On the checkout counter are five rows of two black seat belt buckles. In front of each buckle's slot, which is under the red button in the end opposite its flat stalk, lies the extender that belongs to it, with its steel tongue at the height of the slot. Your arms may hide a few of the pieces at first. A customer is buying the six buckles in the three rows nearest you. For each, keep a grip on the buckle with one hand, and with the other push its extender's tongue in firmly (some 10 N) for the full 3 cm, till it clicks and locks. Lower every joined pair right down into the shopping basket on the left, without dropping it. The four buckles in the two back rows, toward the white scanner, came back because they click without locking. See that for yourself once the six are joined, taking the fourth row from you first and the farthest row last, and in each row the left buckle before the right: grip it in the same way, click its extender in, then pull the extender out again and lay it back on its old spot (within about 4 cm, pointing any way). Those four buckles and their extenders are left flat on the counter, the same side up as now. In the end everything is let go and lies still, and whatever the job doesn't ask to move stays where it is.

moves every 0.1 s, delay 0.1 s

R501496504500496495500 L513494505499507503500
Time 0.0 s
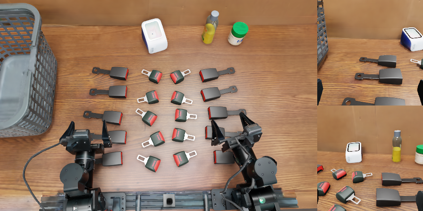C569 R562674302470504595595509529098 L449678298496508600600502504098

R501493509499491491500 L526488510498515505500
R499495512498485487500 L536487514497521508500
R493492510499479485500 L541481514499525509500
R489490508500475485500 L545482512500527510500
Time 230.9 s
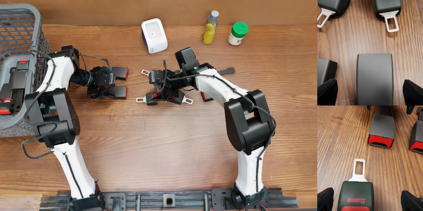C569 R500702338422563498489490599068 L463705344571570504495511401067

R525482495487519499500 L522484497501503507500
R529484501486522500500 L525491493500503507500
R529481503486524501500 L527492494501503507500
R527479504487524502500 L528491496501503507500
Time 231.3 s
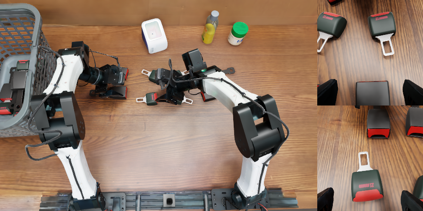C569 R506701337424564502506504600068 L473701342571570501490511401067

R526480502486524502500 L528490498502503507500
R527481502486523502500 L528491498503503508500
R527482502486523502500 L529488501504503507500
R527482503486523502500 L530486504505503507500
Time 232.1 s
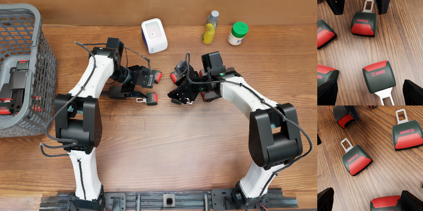C569 R521699339427567514548534581068 L498698339569572493478511403067

R528486498486524501500 L530504508502502507500
R528486499486524501500 L530509507501502507500
R528486499486524501500 L530509507502502507500
R528486499486524501500 L530507508503502506500
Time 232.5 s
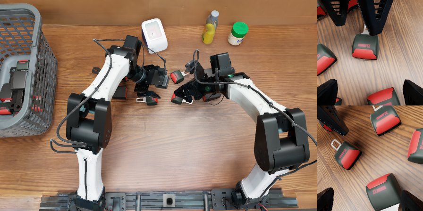C569 R529699339431570519564546562068 L510698338567573489473510404067

R528483501487524501500 L529508508504502506500
R528481503487525501500 L528510509504501506500
R528476507489525501506 L523516507503501506500
R527471512491525501506 L519520506502501505500
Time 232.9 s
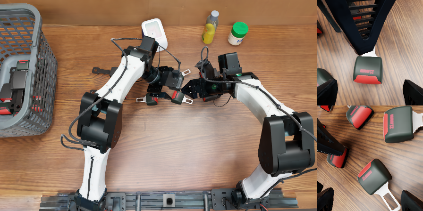C569 R537699339436574521576555536069 L521699337566574486469511406067

R524469513492525501500 L510521509501500504500
R522469513493525501500 L505518512501500502500
R520475509491524501500 L501511513
R520480508490524500500 L500505512503500501500
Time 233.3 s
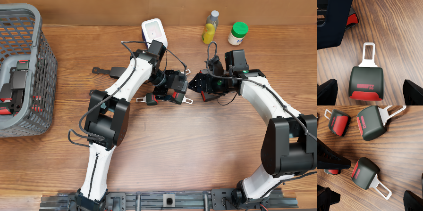C569 R543698340442578523581558509073 L525705336565574483467507406067

R519485508490524500500 L499501512504500501500
R518489508489523499500 L499501512504500502500
R519490507488523499500 L499503510504500502500
R519490508488524499500 L498504510504499503500
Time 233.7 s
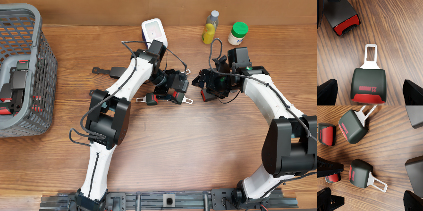C569 R547697341448582523581556482073 L526705337566573483467508406067

R520491507487525499500 L497504507503500503500
R520491507487525499500 L497503506503500503500
R520490507488525498500 L498502504
R521490507488525498500 L498502502
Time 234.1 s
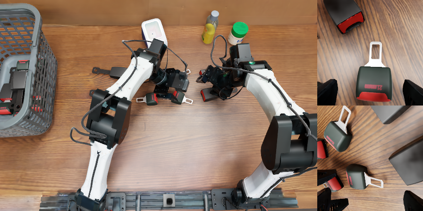C569 R551697341453586519574550456073 L526705339565574485467509406067

R521489507488525498500
R521490507488525498500
R520490507489525498500
R520491506489525498500
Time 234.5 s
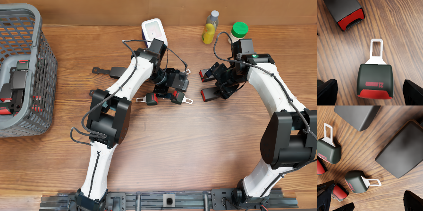C569 R556697342459590515563540433073 L526706339564575485467510406067

R520491506488525498500
R521492505488525498500
R520498507488525498500
R519502507488525499500
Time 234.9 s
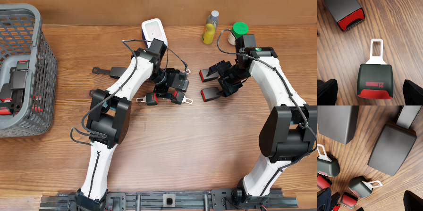C569 R560697343462592510545528415073 L526706339564575485466510406067

R514508505490518499500
R511509503493512499500
R508507502496507499500
R507503502498505499500
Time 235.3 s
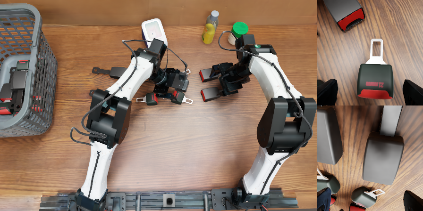C569 R562702343463593504531516406073 L526706339564575485466510406067

R506501503499504499500
R506500502499503499500
R506501502
R506500503500503500500
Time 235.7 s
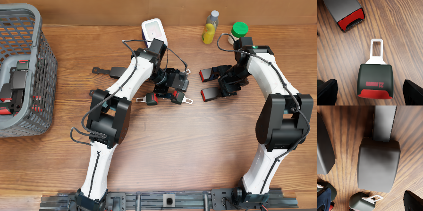C569 R562706343463593500529512405073 L526706339564575485466510406067

R506500503
R506498503
R505495503
R505494502
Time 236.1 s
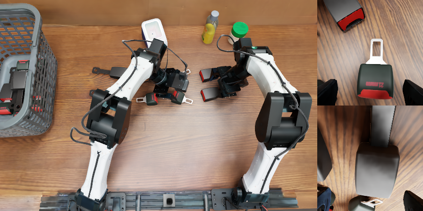C569 R563707343463593499528511405073 L526706339564575485466510406067

R505494502
R505494502
R505494502
R504494502
R502494502
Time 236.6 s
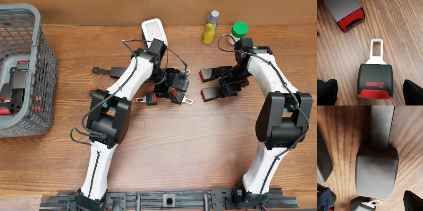C569 R563707343463593500527511404073 L526706339564575485466510406067

R501494501
R500494501
R500495501
R500495501
R500495501
R500495500
R500497500
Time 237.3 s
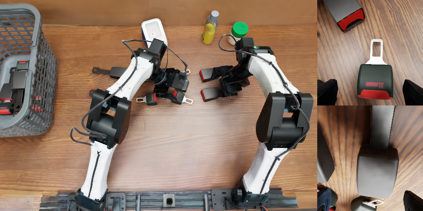C569 R564707343463593501527511404073 L526706339564575485466510406067

hold
hold
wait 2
R502509499497500499500 L501509500500501500500
R503517499495500498500 L501519501500502500500
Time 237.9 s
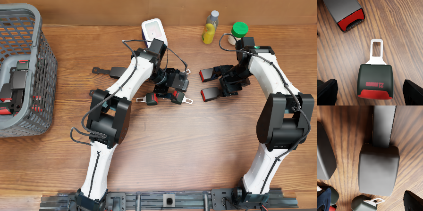C569 R564706343463593502527512404073 L526706339564575485466510406067

R503522499494500498500 L500524500499502501500
R502528498493500498500 L499524498497502501500
R502531497492500499500 L498520497497501501500
R502531497492500499500 L499517497498501501500
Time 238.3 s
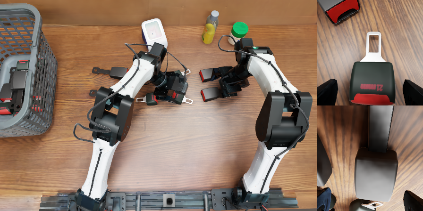C569 R564709343463593499527509404073 L526713339563576482465507407067

R501531497492500499500 L499516497498501501500
R501531497492500499500 L499518497497501501500
R502530497493500498500 L498521496497500502500
R502529497493500498500 L497520497497500503500
